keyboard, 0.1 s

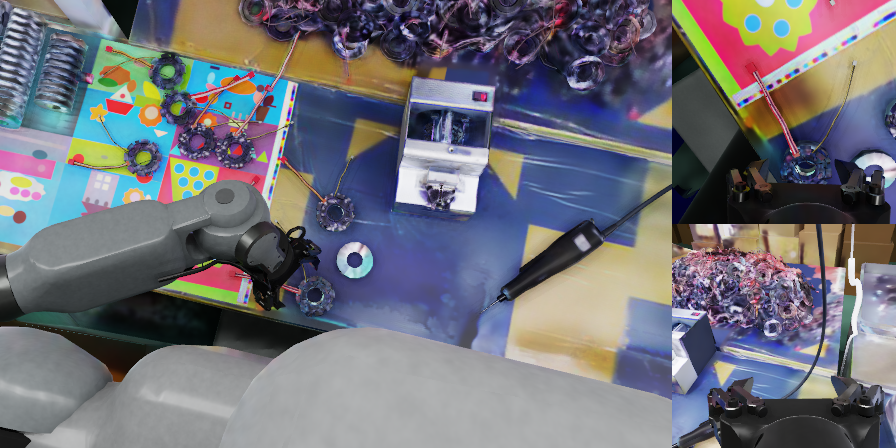R 505 864 75, -9 57 82, 99 0 11, 89. L -59 1085 103, 20 96 -18, 66 0 75, 75. Camera 1133, 0 98 18, 100 0 0

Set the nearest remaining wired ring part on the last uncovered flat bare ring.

L> a12 w7 q1
